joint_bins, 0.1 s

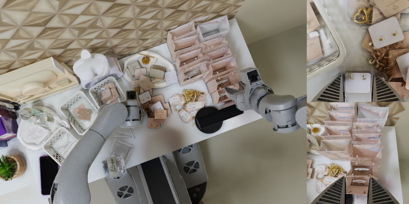R joints 95 -75 -174 -112 150 -58 -48, 466 -376 257, 37 0 -93, 0 -100 0, 44. L joints -13 7 122 -65 -170 48 51, 501 -8 19, 1 -1 -100, -28 -96 1, 56. Camera 388 -42 1386, 11 -4 -99, -35 -94 0

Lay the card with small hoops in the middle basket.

128 128 128 128 128 128 128 95 128 128 128 128 128 128 128 116
